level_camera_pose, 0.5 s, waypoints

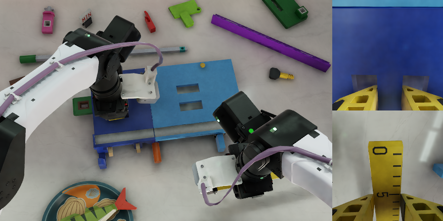R 172 775 203, -3 100 3, -21 -3 98, 25. L -77 817 372, 10 99 5, 15 4 -99, 21. Camera 859, 4 91 41, 100 -4 0
R543694301497600503479497598025 L481704343510599505515504401021

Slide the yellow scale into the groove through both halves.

R550691319499600500480499598000 L481704343510599505515504401000
